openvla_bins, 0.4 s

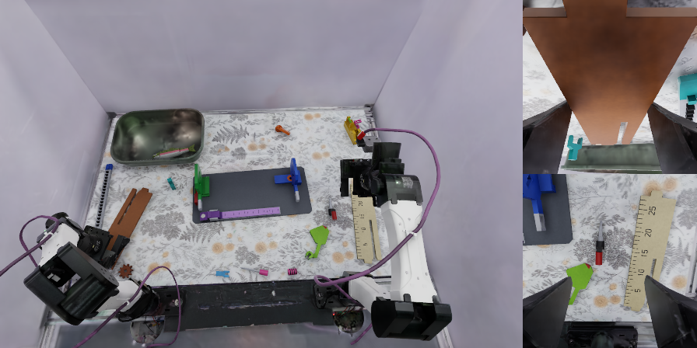R 276 37 824, -4 -11 99, 100 -4 3, 79. L -489 217 941, 6 37 93, -96 -23 15, 80. Camera 966, 1 -48 -88

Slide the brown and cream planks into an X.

128 128 128 128 128 128 216 128 129 129 128 128 128 106
